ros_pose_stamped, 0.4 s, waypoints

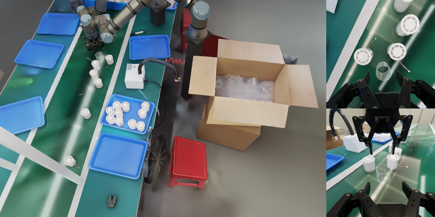R 605 -307 74, 29 82 -49, 94 -33 0, 81. L 632 -207 112, 0 0 -100, 94 -34 0, 70. Camera 1072 1026 1466, -31 -35 -88, -74 67 0
right_pose: {position: {x: 0.6048, y: -0.3067, z: 0.0738}, orientation: {x: -0.704, y: -0.499, z: -0.411, w: 0.294}}
right_gripper: {position: 0.0815}
left_pose: {position: {x: 0.6316, y: -0.2071, z: 0.1124}, orientation: {x: -0.819, y: -0.574, z: 0.001, w: 0.002}}
left_gripper: {position: 0.0697}

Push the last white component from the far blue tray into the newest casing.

right_pose: {position: {x: 0.6144, y: -0.2739, z: 0.0542}, orientation: {x: -0.704, y: -0.498, z: -0.411, w: 0.294}}
right_gripper: {position: 0.0816}
left_pose: {position: {x: 0.6507, y: -0.0539, z: 0.1614}, orientation: {x: -0.839, y: -0.544, z: 0.001, w: 0.003}}
left_gripper: {position: 0.0699}
